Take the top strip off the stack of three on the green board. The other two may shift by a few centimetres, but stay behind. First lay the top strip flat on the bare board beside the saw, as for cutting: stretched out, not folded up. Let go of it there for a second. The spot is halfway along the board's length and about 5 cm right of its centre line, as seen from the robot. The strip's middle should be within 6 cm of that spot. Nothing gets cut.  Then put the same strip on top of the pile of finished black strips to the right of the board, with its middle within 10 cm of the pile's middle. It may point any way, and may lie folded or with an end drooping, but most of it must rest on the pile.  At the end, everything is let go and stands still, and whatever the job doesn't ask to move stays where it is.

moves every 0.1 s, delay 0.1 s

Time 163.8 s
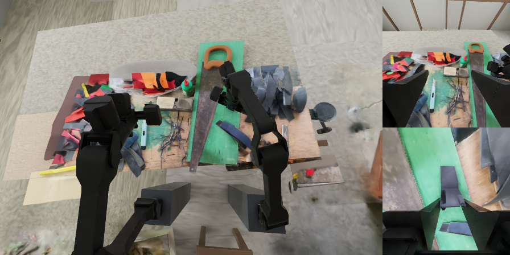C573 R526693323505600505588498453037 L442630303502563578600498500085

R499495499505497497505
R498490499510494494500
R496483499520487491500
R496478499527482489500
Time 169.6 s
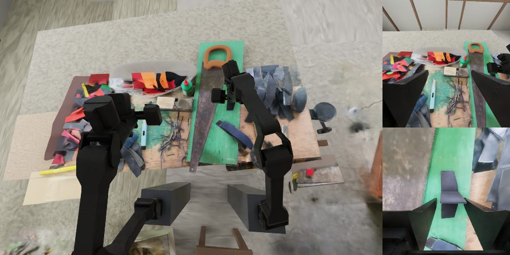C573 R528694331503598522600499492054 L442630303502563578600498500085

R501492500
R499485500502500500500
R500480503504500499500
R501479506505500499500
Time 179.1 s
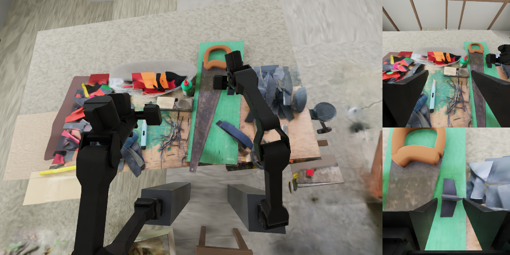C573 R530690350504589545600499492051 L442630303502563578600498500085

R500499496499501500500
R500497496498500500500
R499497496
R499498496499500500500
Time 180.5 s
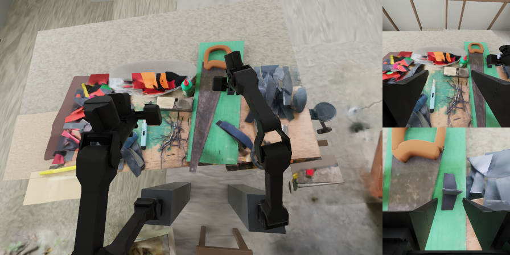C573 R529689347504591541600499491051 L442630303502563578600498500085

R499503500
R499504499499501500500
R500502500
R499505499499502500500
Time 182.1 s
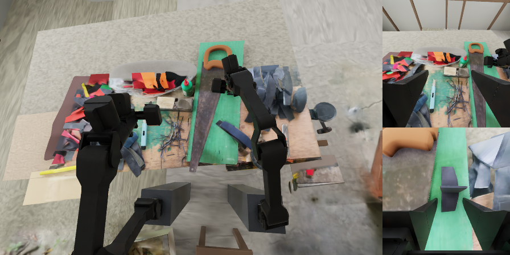C573 R529695346507593537599499483051 L442630303502563578600498500085

R500503500
R501503501
R500504500
R500505500
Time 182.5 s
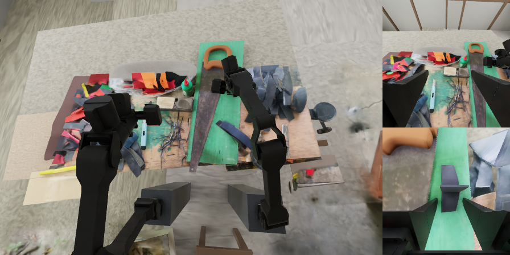C573 R529696346507593537599499483051 L442630303502563578600498500085

R500504501
R500500500
R500500500
hold
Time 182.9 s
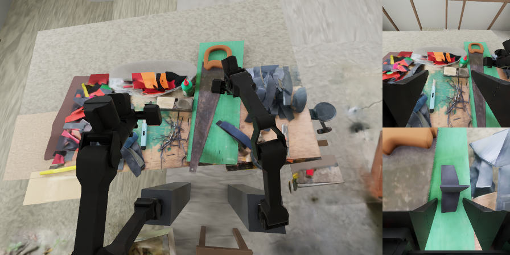C573 R529697346507593537599499483051 L442630303502563578600498500085

hold
R499502500500500500481
R501502500500500500481
R501501500500500500491
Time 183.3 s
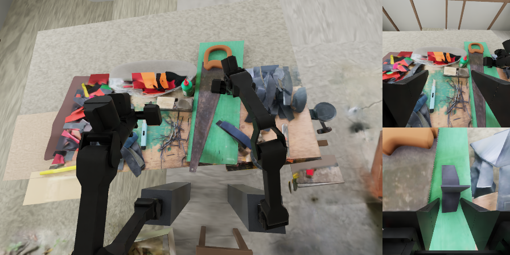C573 R529697346507593537599499483038 L442630303502563578600498500085

hold
hold
hold
R500501494
R499500487
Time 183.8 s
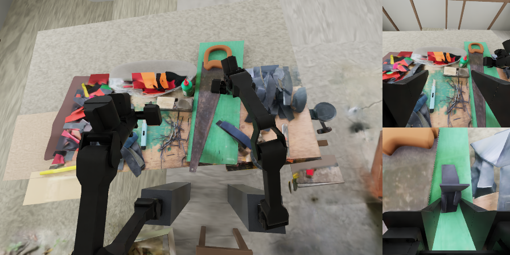C573 R529697346507592537599499483035 L442630303502563578600498500085

R498500485
R497500489
R497500488
R496500487
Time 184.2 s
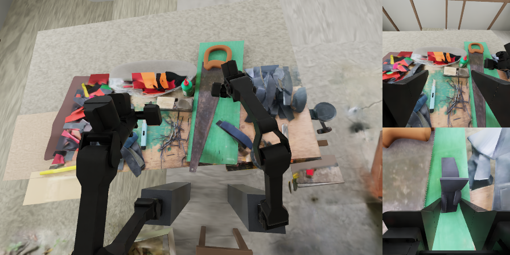C573 R529696341508592537598499483035 L442630303502563578600498500085

R496500485
R496500485
R496500485
R496501487500499500500
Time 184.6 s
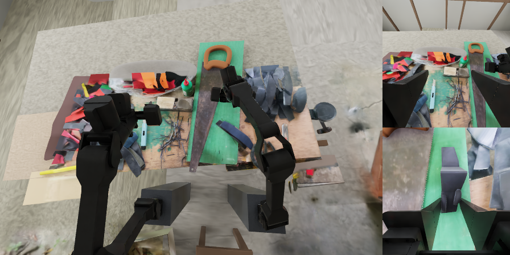C573 R528696335508592537598499483035 L442630303502563578600498500085

R496500487
R496500486
R496500485500499501500
R496501485
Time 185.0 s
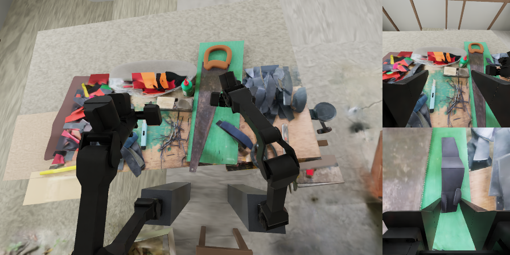C573 R527696330508592537599498483035 L442630303502563578600498500085

R496500489
R497500491
R497500491
R497500495500499500518
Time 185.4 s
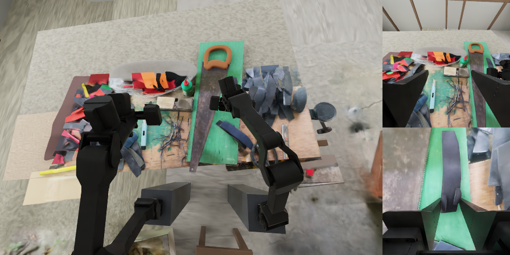C573 R527696325508592538599499484035 L442630303502563578600498500085

R497500497500499500518
R498500499500499500511
R497500500
R497500500
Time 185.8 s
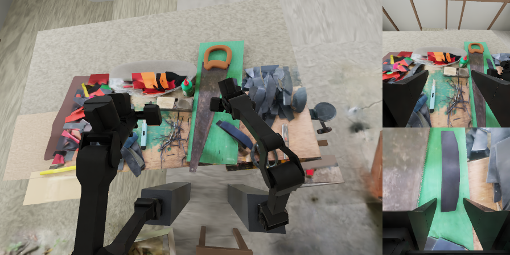C573 R527696324508592538599498484053 L442630303502563578600498500085

R498499500
hold
hold
R499491503499499500500
R501482507498500500500
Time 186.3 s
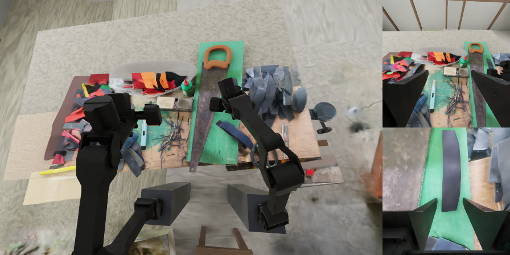C573 R526696324507593537599498484052 L442630303502563578600498500085

R502483511
R503490511499501500500
R503497509
R502497508
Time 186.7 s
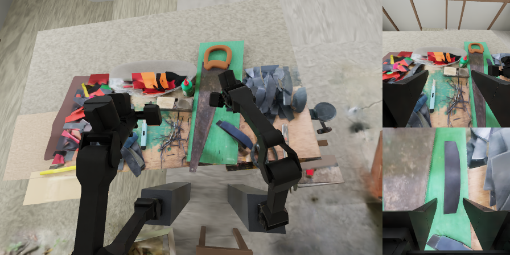C573 R526692328507594535599498484052 L442630303502563578600498500085

R502496507
R502495507500500500500
R501497506
R501497506
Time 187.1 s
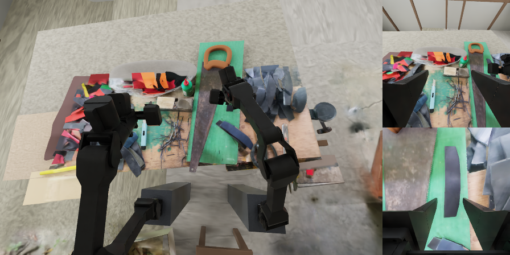C573 R527691330507594534599498485052 L442630303502563578600498500085

R502497505500500500500
R503496505
R502497505
R501497505499500500500
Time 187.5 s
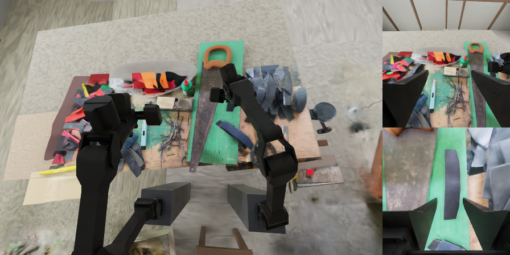C573 R527691332506594533599499485052 L442630303502563578600498500085

R502497505
R501497505
R502496506
R501496505
